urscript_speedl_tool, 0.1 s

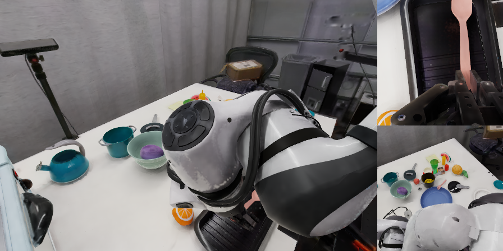R 104 423 264, 32 91 25, 65 -2 -76, 13. Camera 496, -1 53 85, 100 2 0

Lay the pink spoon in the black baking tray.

speedl(in_tool([-0.031, 0.004, 0.060, 0.02, 0.00, 0.04]), a=5)
rq_move(255)
